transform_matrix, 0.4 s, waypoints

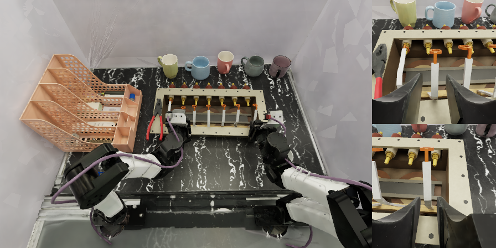R 336 -232 133, 99 2 -12, 2 -100 -2, 24. L 346 67 155, 99 -10 -1, -10 -99 5, 31. Camera -94 31 847, 51 2 -86, 1 -100 -2
right matrix: 0.121 0.021 0.992 0.336 -0.020 -1.000 0.024 -0.232 0.992 -0.023 -0.121 0.133; gripper: 0.024
left matrix: 0.019 -0.103 0.994 0.346 0.049 -0.993 -0.104 0.067 0.999 0.051 -0.014 0.155; gripper: 0.031

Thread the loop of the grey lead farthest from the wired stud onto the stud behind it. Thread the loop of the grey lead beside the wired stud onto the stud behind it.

right matrix: 0.031 0.044 0.999 0.352 -0.019 -0.999 0.045 -0.230 0.999 -0.021 -0.030 0.153
left matrix: 0.042 -0.114 0.993 0.355 0.026 -0.993 -0.115 0.065 0.999 0.031 -0.038 0.148
